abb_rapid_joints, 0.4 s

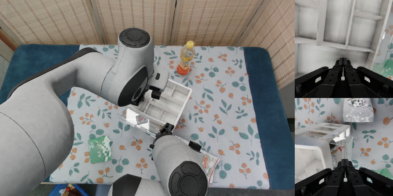R joints -16 -69 64 -171 71 132 56, 326 -82 223, 44 8 -89, -82 43 -37, 1. L joints -13 6 -17 -123 2 128 34, 480 -25 215, 0 0 -100, -94 35 0, 2. Camera 189 -43 869, 40 -1 -92, -5 -100 -1
T_ROB_R: MoveAbsJ [-16.5,-69.1,63.5,-170.7,71.2,131.6,56.1], vmax, fine, tool0;
T_ROB_R: g_MoveTo 1.3;
T_ROB_L: MoveAbsJ [-13.0,6.0,-16.9,-122.6,2.3,128.1,33.9], vmax, fine, tool0;
T_ROB_L: g_MoveTo 1.5;

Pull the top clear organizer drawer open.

T_ROB_R: MoveAbsJ [-19.5,-70.1,70.1,-169.5,73.8,136.2,58.8], vmax, fine, tool0;
T_ROB_R: g_MoveTo 0.4;
T_ROB_L: MoveAbsJ [-13.3,7.6,-16.9,-123.7,3.0,130.7,32.5], vmax, fine, tool0;
T_ROB_L: g_MoveTo 0.0;
